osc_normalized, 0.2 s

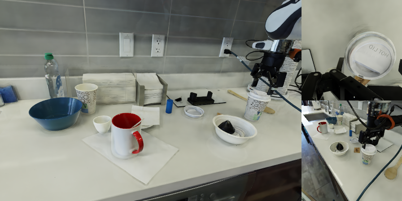R 433 -325 140, 0 -1 -100, -87 49 -1, 84. Camera 217 506 395, 67 -60 -44, -64 -77 8

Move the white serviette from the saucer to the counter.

[-0.001, 0.001, 0.079, 0.000, 0.000, 0.000, -1.00]
